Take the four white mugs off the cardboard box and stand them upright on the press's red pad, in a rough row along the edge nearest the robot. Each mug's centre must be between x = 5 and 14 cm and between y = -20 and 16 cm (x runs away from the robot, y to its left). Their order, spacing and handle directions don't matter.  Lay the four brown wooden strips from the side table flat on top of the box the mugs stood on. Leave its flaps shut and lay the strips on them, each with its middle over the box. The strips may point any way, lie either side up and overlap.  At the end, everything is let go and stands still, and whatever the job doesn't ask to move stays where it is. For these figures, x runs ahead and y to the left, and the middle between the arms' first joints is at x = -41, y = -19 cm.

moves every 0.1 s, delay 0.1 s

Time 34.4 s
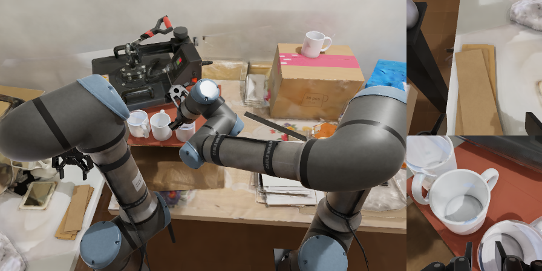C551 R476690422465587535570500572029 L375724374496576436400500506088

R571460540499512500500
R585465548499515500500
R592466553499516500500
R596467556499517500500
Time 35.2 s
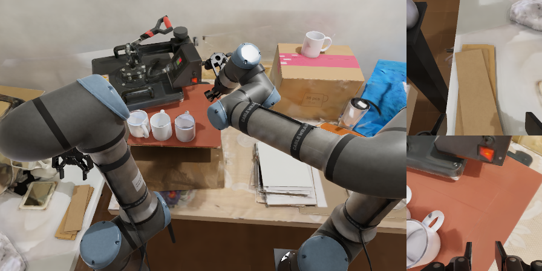C551 R517673445475588541585500553029 L375724374496576436400500506088

R595464564499517500505
R594463565499517500505
R593462566499517500500
R593462566499517500500
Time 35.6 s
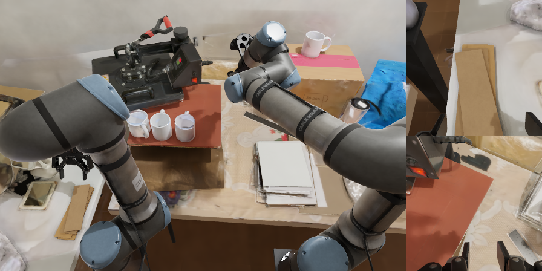C551 R539665461481588543592500540034 L375724374496576436400500506088

R592462567499517499500
R592461567499517499500
R592462567499517499500
R593463567499517500500
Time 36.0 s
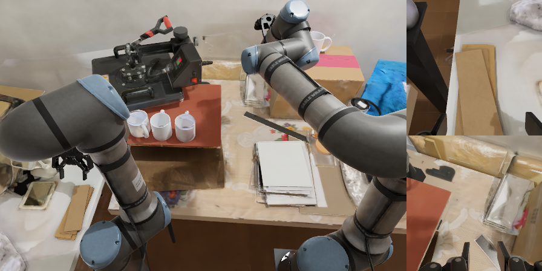C551 R561656476488589544596500526034 L375724374496576436400500506088

R594468568499517500500
R595472568499517500500
R596479569499517500500
R596485569499517500500
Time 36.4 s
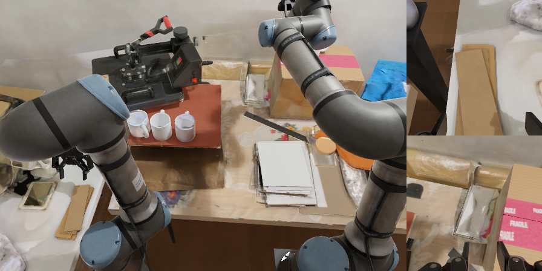C551 R584649493494589545599500513034 L375724374496576436400500506088

R591492565499517500500
R586498561499516500500
R570501548499513500500
R555502537499510500500
